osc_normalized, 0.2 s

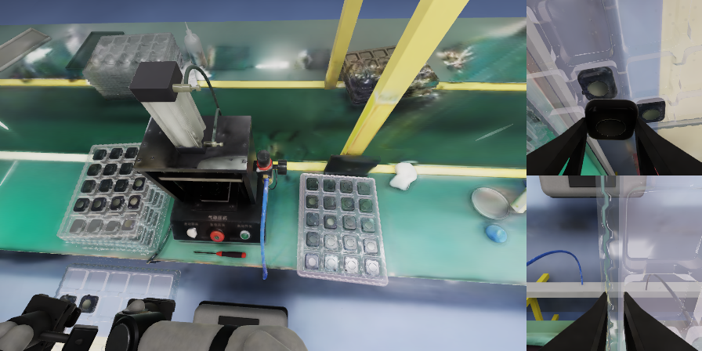R 254 90 69, -1 -1 -100, 1 100 -1, 12. L 239 299 127, 5 26 -97, -98 19 0, 38. Camera 350 -176 671, 43 7 -90, 6 -100 -5

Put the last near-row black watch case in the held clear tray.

[0.000, 0.000, 0.000, 0.000, 0.000, 0.000, 1.00, -0.151, 0.021, -0.043, -0.007, 0.002, 0.220, 0.44]
